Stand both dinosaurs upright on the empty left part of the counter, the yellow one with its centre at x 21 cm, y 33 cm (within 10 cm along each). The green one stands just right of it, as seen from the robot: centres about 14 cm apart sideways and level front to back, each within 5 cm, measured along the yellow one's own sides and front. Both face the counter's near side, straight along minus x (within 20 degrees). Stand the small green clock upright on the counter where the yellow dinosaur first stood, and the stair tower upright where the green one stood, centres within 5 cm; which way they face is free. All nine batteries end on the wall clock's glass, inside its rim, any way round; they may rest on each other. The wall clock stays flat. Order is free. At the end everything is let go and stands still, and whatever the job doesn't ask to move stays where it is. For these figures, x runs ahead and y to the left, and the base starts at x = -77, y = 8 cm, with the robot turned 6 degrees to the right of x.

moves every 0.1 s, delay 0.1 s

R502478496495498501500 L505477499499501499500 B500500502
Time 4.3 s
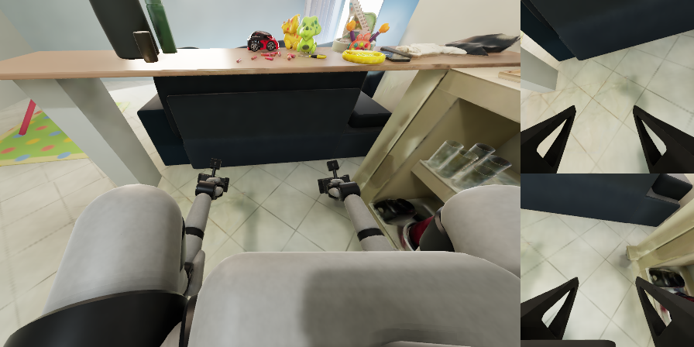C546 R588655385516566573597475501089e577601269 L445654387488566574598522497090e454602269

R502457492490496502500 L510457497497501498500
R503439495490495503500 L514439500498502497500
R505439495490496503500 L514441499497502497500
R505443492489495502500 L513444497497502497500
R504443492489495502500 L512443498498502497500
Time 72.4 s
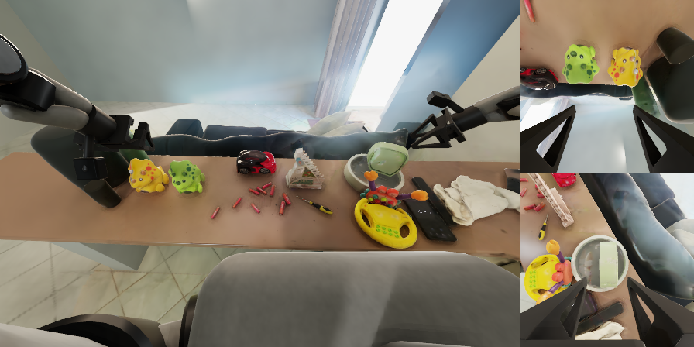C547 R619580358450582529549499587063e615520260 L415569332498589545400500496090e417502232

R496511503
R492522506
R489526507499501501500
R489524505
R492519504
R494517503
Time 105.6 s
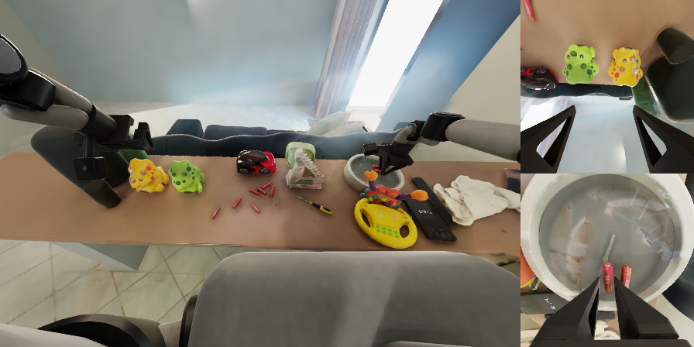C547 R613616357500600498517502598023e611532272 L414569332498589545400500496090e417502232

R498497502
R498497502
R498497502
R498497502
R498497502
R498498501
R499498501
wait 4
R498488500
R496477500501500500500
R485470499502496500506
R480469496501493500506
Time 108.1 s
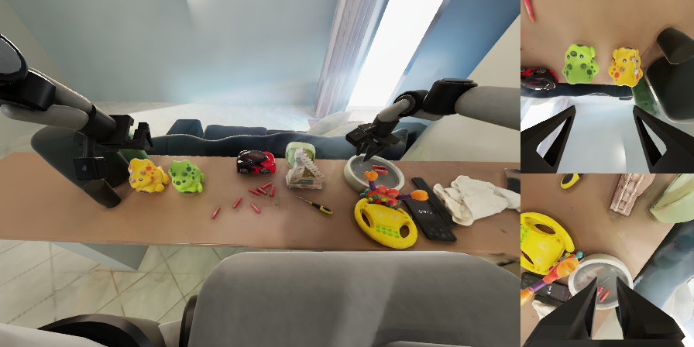C547 R579592351493600497455499589028e611522268 L414569332498589545400500496090e417502232

R463490487498483502500
R463491486498483502500
R464494484498484501500
R463495483498485501500
R464496482498485501500
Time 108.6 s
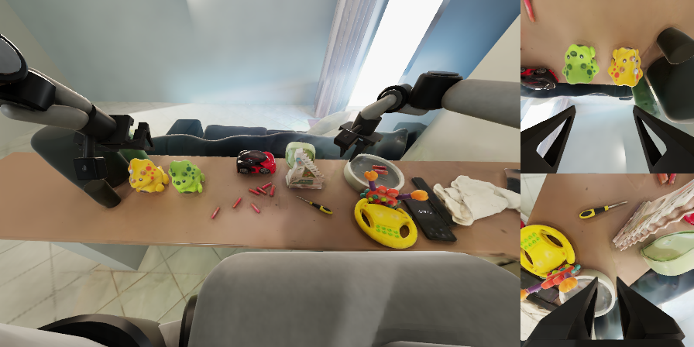C547 R562589345492599493432499574028e610522270 L414569332498589545400500496090e417502232

R465497482498485501500
R466499481498486501500
R465500481499487500500
R465501482499487500500e491496511
R465502483499487500500e489496512
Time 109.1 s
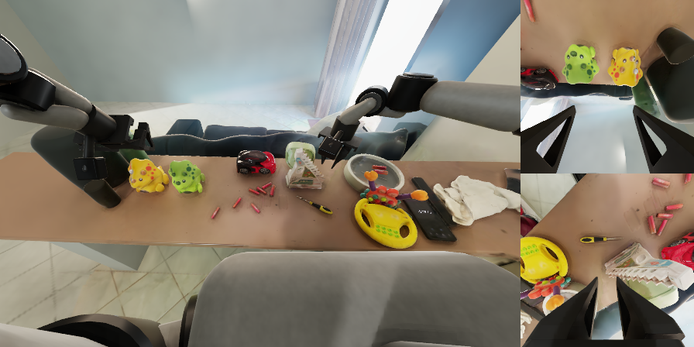C547 R545589336492599488417500556028e608523274 L414569332498589545400500496090e417502232

R465501486499488500500
R465502488500489500500
R464505487500489500500
R464509487499490500500
R466512494499491499500e480505522
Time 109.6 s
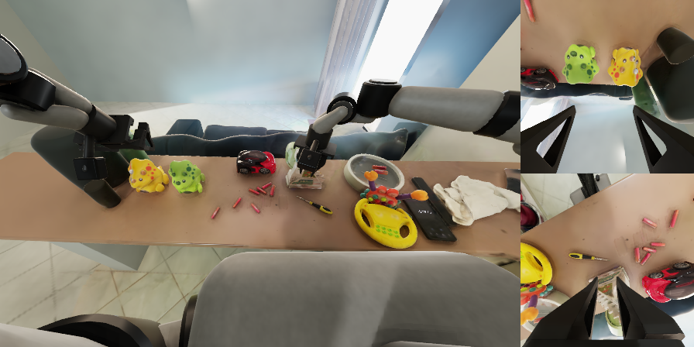C547 R528591330493599487408499539028e602526282 L414569332498589545400500496090e417502232

R465514498499491499500e476505525
R469516509499492499500
R469514516500491501500
R475517518500493500500
R480520516499495499500e473509520
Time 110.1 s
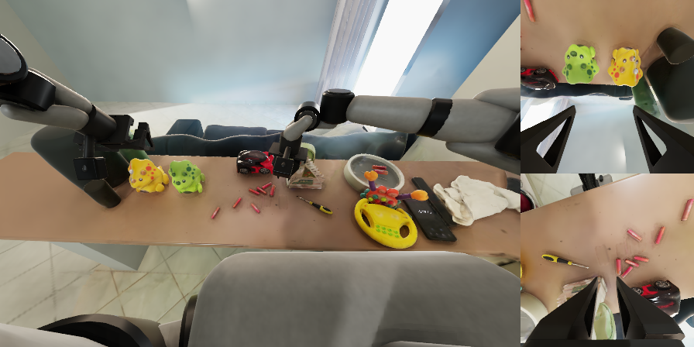C547 R513599333495599484403499526028e591531293 L414569332498589545400500496090e417502232

R485517516499497499500e476503515
R488513516
R492506509
R494507507
R495510507e489497505
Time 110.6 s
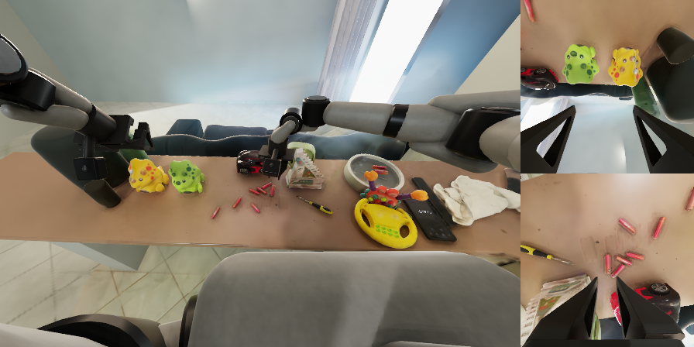C547 R508605339497599483403501523028e582534299 L414569332498589545400500496090e417502232

R496509506e489494504
R497506502
R496504502
R497505503
R499507501
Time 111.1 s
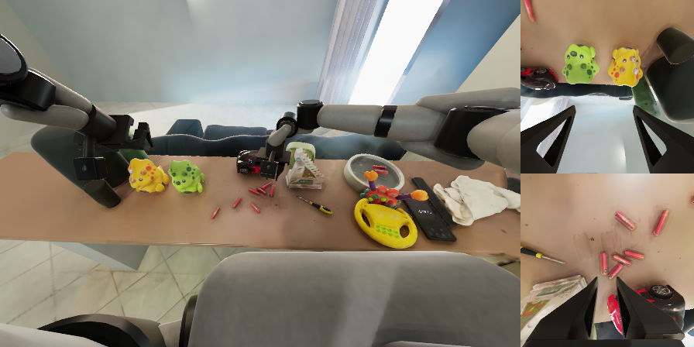C547 R507609342497599483403501523028e579534300 L414569332498589545400500496090e417502232

R500508500e496497501
R500506500e496495501
R501506499
R499503500
R499502500
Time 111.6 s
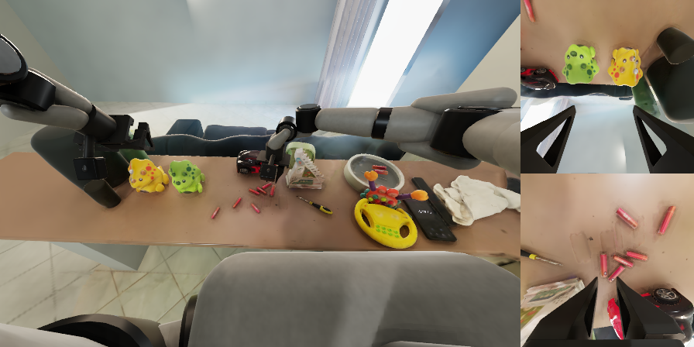C547 R506612342496599483403500523028e578535301 L414569332498589545400500496090e417502232

hold
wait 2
R504508498
R507514496
R508512496
R505512496
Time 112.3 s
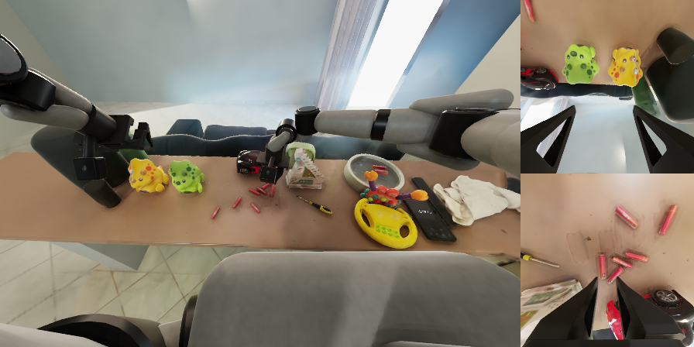C547 R507615341496599483403500523028e578535301 L414569332498589545400500496090e417502232

R504512499
R502510498
R502510497499499500500
R502509499
R501509499
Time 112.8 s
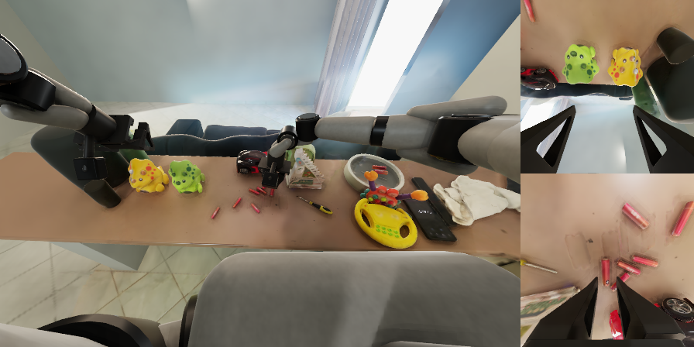C547 R508619341496599483403500523028e578537300 L414569332498589545400500496090e417502232

R500508498
R500508498
R501506498
R501506498
R500506498
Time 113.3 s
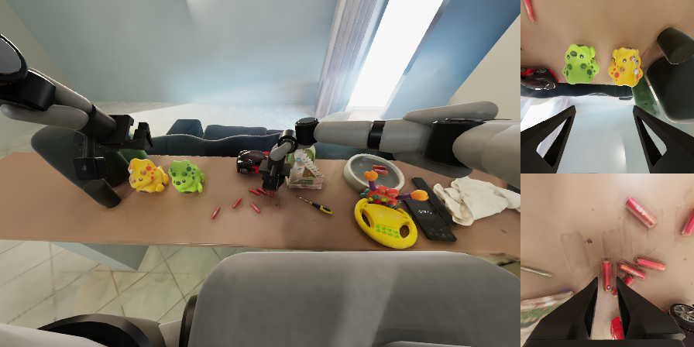C547 R508622341496599483403500523028e578539301 L414569332498589545400500496090e417502232

R500505498500500499472
R501503498500500499472
R500501499500500500484
R501501500500500500487
R501501500500500500487
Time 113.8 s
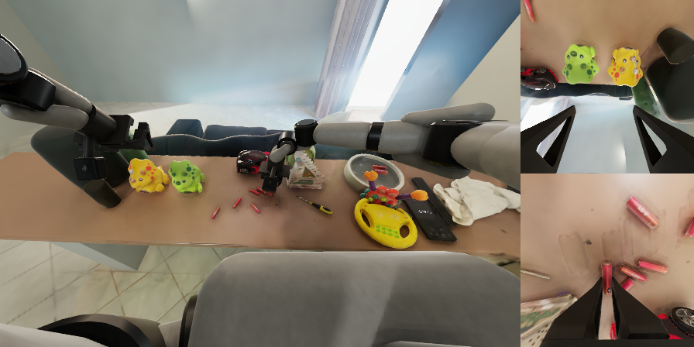C547 R508623340496599483403500522013e579538300 L414569332498589545400500496090e417502232

R501501499500500499487
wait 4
R502491497
R503480495500501499490
R508475486500506499490
R515473481501512499490
R520478475501514499490
R520481474501515500490
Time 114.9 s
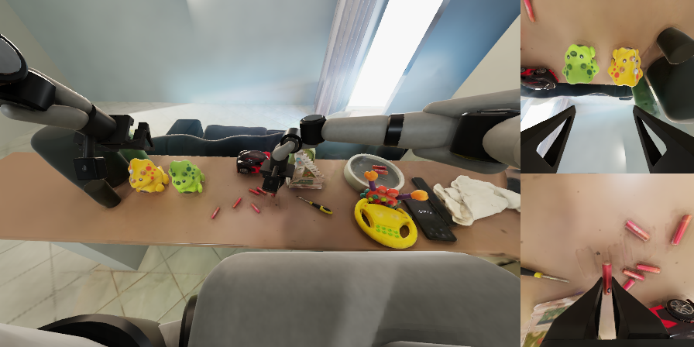C547 R511615332495599484406501533013e585531295 L414569332498589545400500496090e417502232

R521481476501515500490
R522480476501514500490
R526481480501514500490
R528481482501514500490
R532483492500515499490
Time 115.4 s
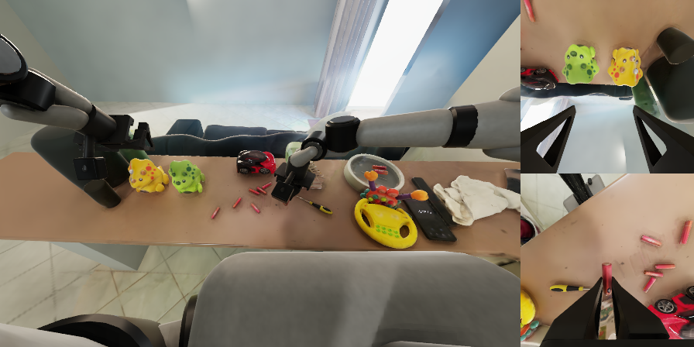C547 R522607320492599487416500554013e597521283 L414569332498589545400500496090e417502232

R534483499500515499490
R533487511501514499490
R532490517501514500490
R529493522500514500490
R529493526501515500490
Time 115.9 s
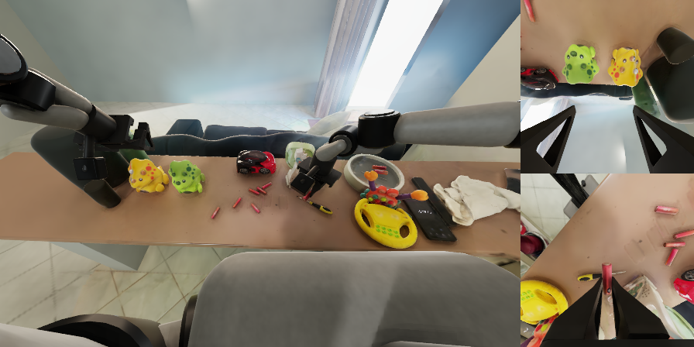C547 R537603324490599489430501571013e603515274 L414569332498589545400500496090e417502232

R529495526500514500490
R527497524500514500490e506505497
R529498525499514500490e506506498
R530500522498513500490
R531501521498514500490
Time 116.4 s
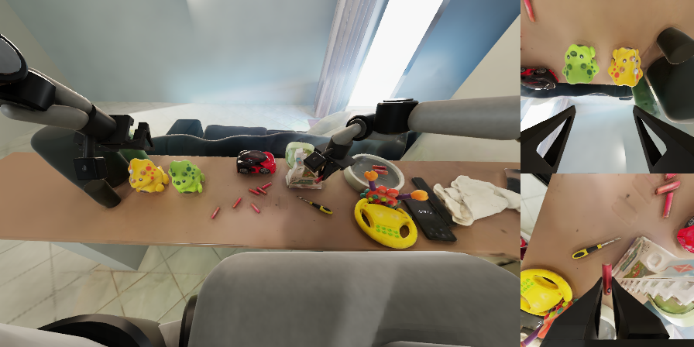C547 R550601338488599493448500585013e605516272 L414569332498589545400500496090e417502232

R530500520499513501490
R531500517499513501490
R534500516499513500490
R534500513499513500490
R535500512499513501490
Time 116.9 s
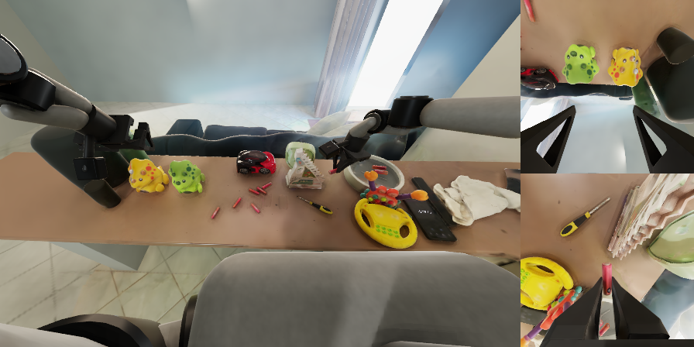C547 R565602347487599496467499594013e606518272 L414569332498589545400500496090e417502232

R537501508499513501490
R537502507500513501490
R536502505500512501490
R537501505500512501490
R538501503500513501490
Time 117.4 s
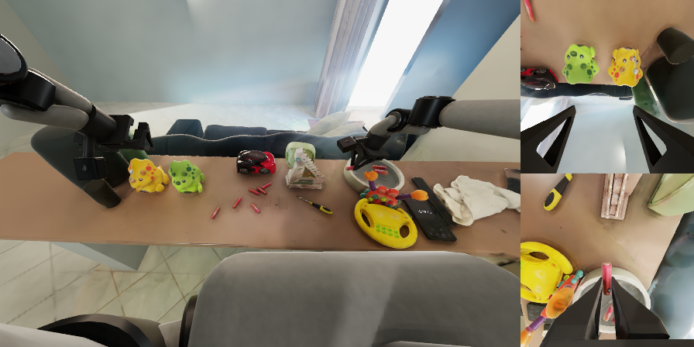C547 R583604351486599498487500599013e608519270 L414569332498589545400500496090e417502232

R537501501500512501490
R536502500500512502490
R537503500500512502490
R534504499500511501490
R530504498500510501490
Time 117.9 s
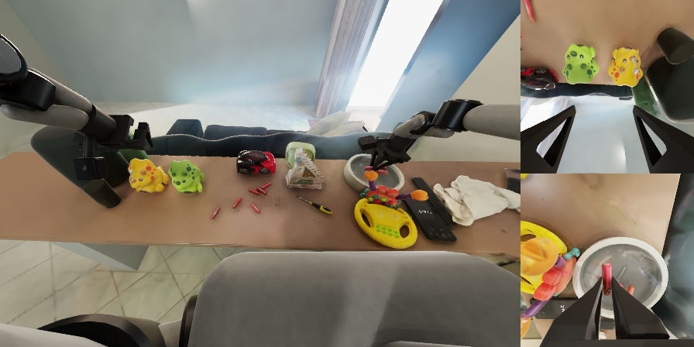C547 R601606351485599500506501600013e610520268 L414569332498589545400500496090e417502232

R524505499500508502490
R522505499501507502490
R512503499501504501490
R508504499
R507505501
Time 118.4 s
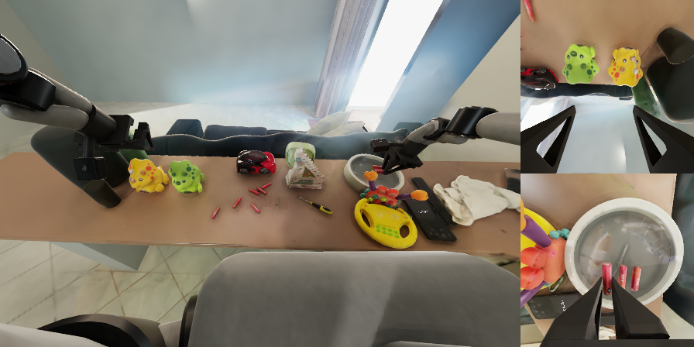C547 R609609351484599502515500599013e611522267 L415569332498589545400500496090e417502232

R506505501
R503505501
R501504502
R500504502e503506500
R499505501e503506500
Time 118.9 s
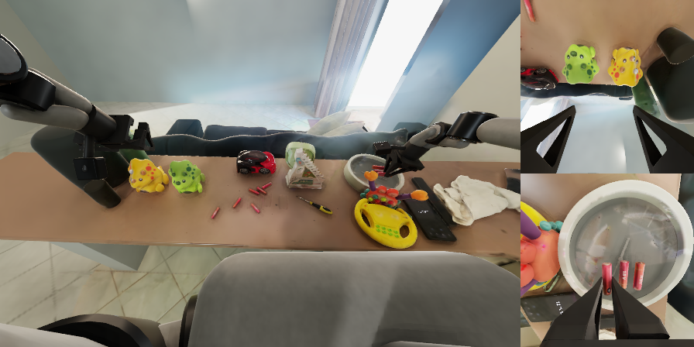C547 R612612351484599503516500599013e611523268 L415569332498589545400500496090e417502232

R498506499
R502505497
R501504499500501500514
R500503501500500500512
R501502500500500500511
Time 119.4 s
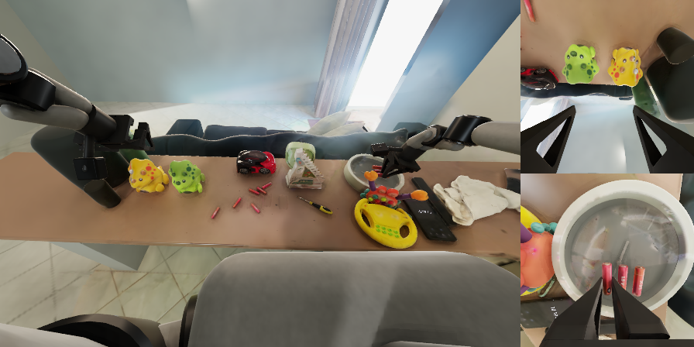C547 R611614351483598503516500599022e612525268 L414569332498589545400500496090e417502232

hold
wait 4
R498488501
R497477501
R486469503500495500500
R478466504500490499500
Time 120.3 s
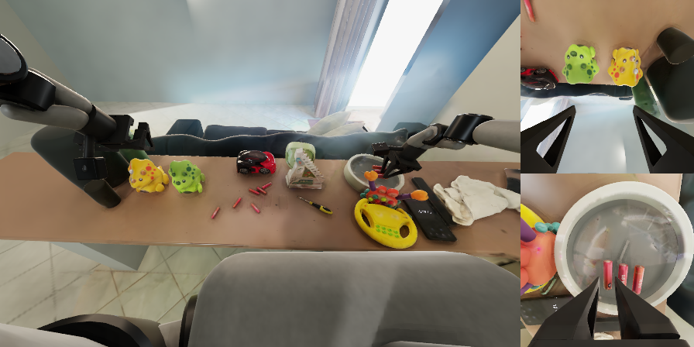C547 R610610352483599503514500599023e611524268 L415569332498589545400500496090e417502232

R470471505500486499500
R468476504500485499500
R467480502499486499500
R462482501499485499500
R461483499500485499500
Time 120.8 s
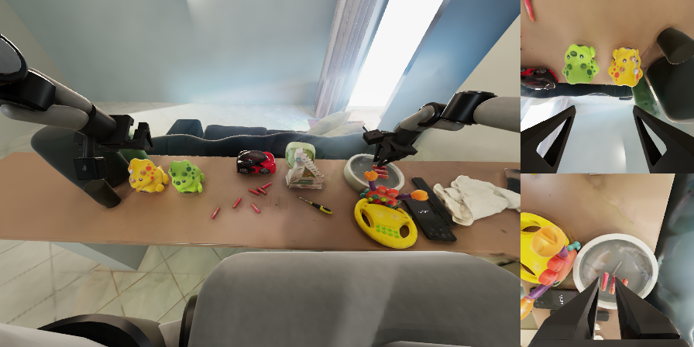C547 R595599353485599499492500600023e610519267 L414569332498589545400500496090e417502232

R462484496500486499500
R463486492500487499500
R463486491500488499500
R463488488500488499500
R465489487501489498500
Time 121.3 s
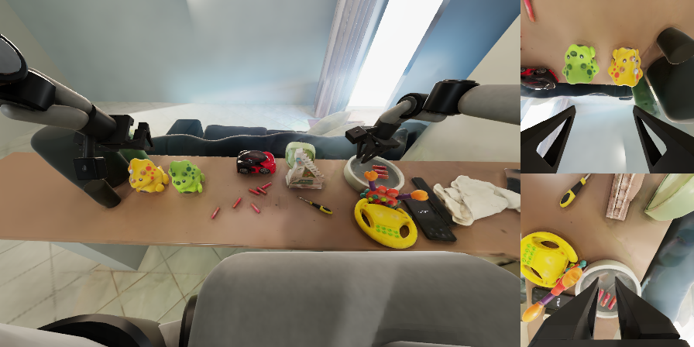C547 R577593349486599496470499596023e609516267 L414569332498589545400500496090e417502232

R466491484500490498500
R467492483500491498500
R468493483501492498500
R467494482501492497500e500499499
R466495483501493497500e500500502
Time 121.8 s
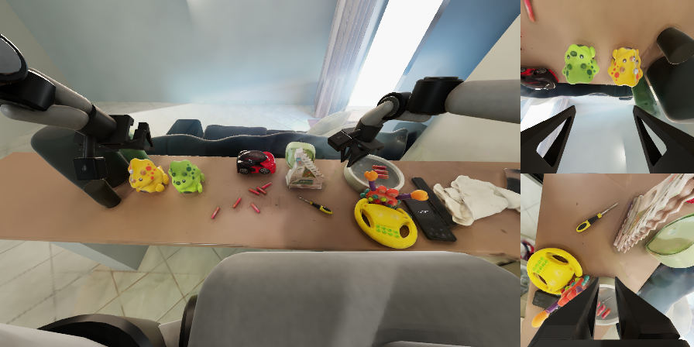C547 R561591341491599496456500590023e608514267 L414569332498589545400500496090e417502232

R466496482501493498500
R468499482500495498500
R466499483501495498500
R464498487502495498500
R463500487501495498500
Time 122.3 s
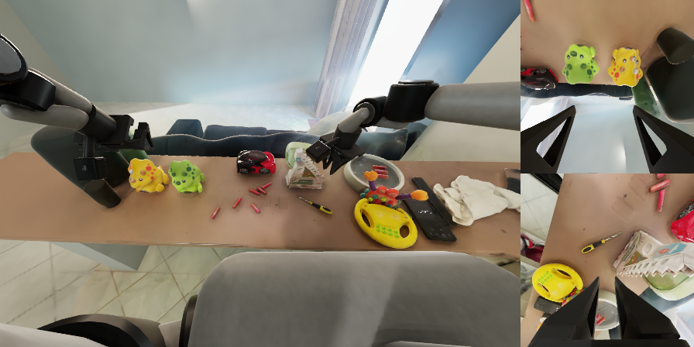C547 R545591333494600496448501586023e606515270 L414569332498589545400500496090e417502232

R462502491501496498500
R461504494502496498500
R461507498502496498500
R461508502502496498500
R463509507502497498500
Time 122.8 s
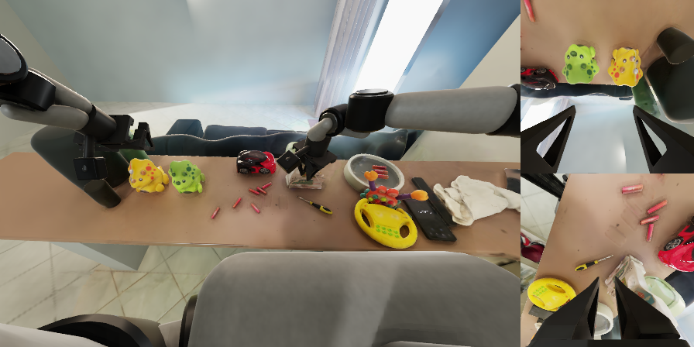C547 R527594330497600498443500582023e599518281 L414569332498589545400500496090e417502232

R467512512501498498500
R469514514
R469515515500499498500
R472515515
R474514515
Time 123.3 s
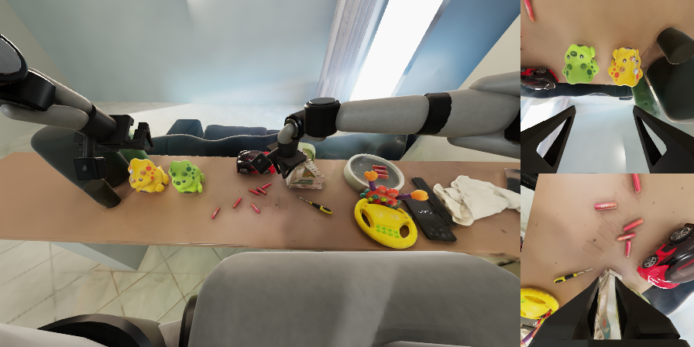C547 R512600339500600501441499581023e587525293 L414569332498589545400500496090e417502232

R480513513
R484512511
R489505506
R491505504
R492506505
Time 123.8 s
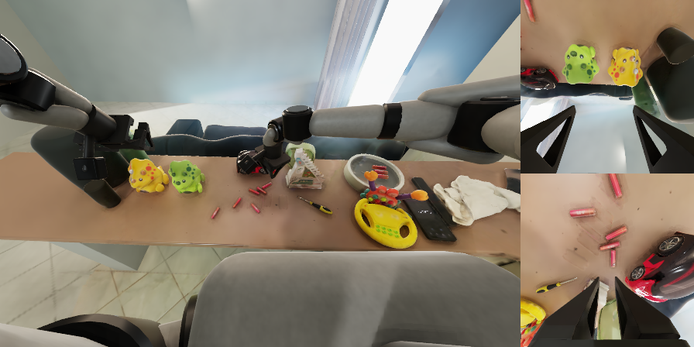C547 R505606344500600501442500581023e579530299 L414569332498589545400500496090e417502232

R494505504
R494505502
R495505502
R496505502
R497505500
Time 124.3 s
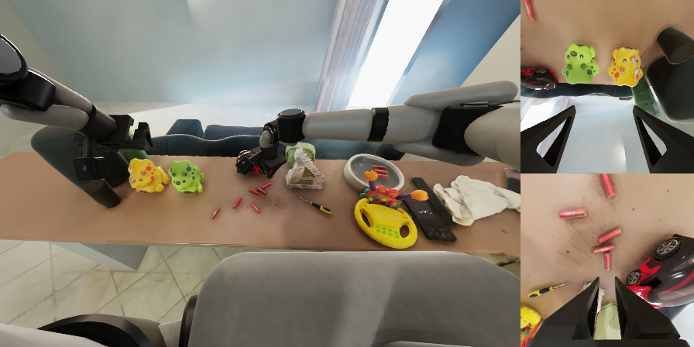C547 R503609345501600500442500581023e577533301 L414569332498589545400500496090e417502232

R498506500
R498504500
R498504500
R498504500
R499503500
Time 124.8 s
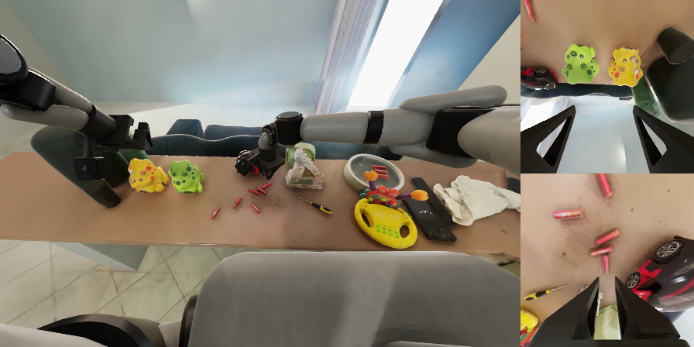C547 R503611346500600500442500581023e576534301 L414569332498589545400500496090e417502232

R500502499
hold
hold
R501508498500501500500
R502515497
R502513497
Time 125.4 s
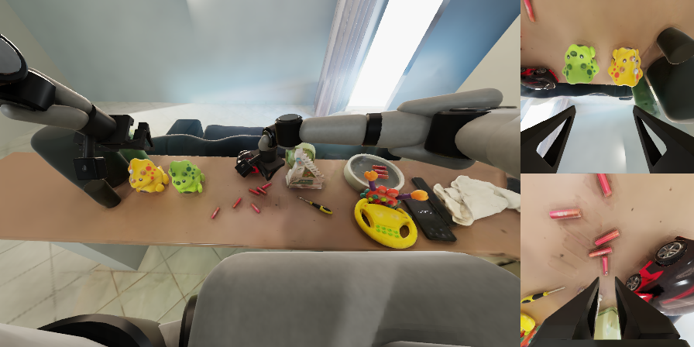C547 R503614345500600500442500581023e576536301 L414569332498589545400500496090e417502232

R501510499
R500509501500502500500
R500508501
R501508501
R500507501
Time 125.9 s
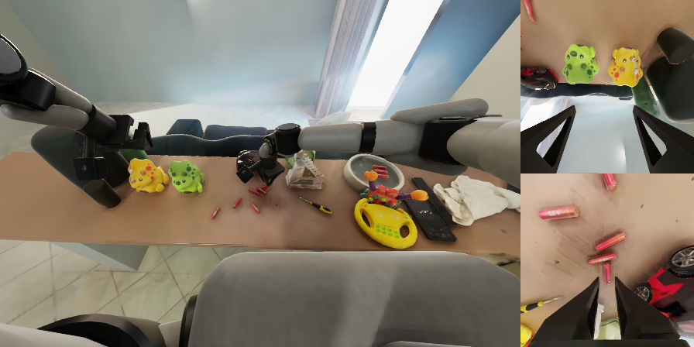C547 R503619345500600500443500582023e575539301 L414569332498589545400500496090e417502232

R500506499
R500506499
R500506500
R500505500
R500504499
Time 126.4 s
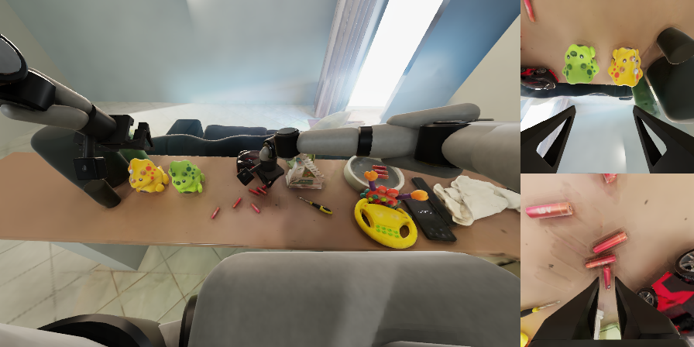C547 R503622345500600499443501582023e575540302 L414569332498589545400500496090e417502232

R500504500
R500503500500501500476
R500502500500501500476
R500500500500500500488
R500500500500500500492
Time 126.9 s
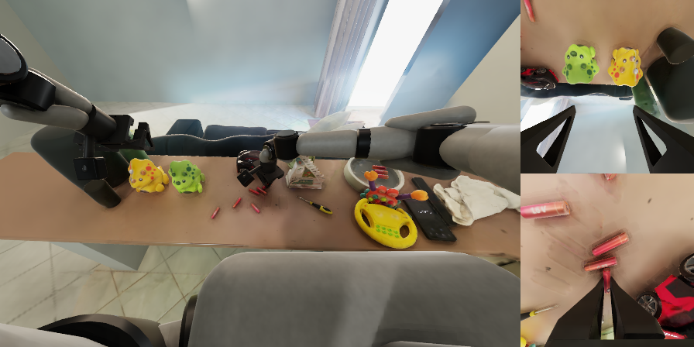C547 R503623345500600500443500582009e575541302 L414569332498589545400500496090e417502232

R500500500500501500492
R500500500500501500492
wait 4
R501489498
R502478497
R506467489
R513462483
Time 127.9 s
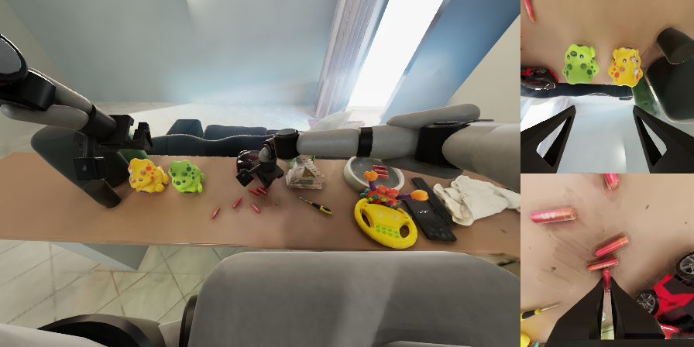C547 R503619343500600500443500582009e577538300 L414569332498589545400500496090e417502232

R518464480
R520468480500502500492
R523471482500504500492
R525473483499506500492
R528474487499506500492
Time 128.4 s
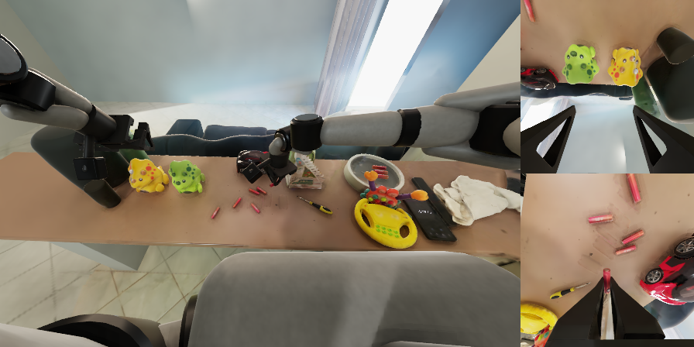C547 R512605333499600499447500585009e587528294 L414569332498589545400500496090e417502232

R530475489500506501492
R534477494500506501492
R536480497499506501492
R536483502499505501492
R535485502500505501492
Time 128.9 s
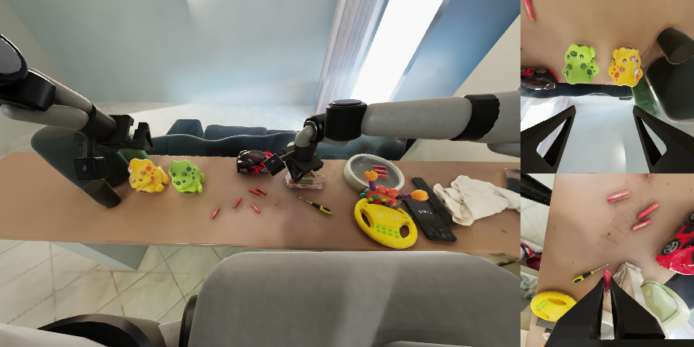C547 R528596331497600498456500590009e598521283 L414569332498589545400500496090e417502232

R535488504500505501492
R535489506499505501492
R536490509499506502492
R537492510499507502492
R538494510499507501491
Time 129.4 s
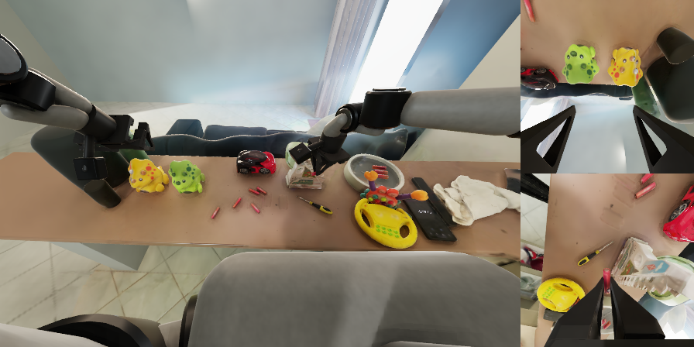C547 R544592335494600499465499594009e605517273 L414569332498589545400500496090e417502232

R536496509499507501491
R535496510499507502491
R535496510499507502491
R535497510499507502491
R534498510499507502491
